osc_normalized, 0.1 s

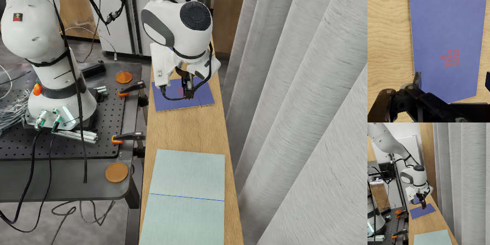R 363 49 106, -6 35 -94, -11 93 35, 85. Camera 340 -615 748, 2 62 -79, 100 -3 0

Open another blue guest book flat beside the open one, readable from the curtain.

[0.008, 0.006, -0.056, 0.000, 0.000, 0.000, -0.93]
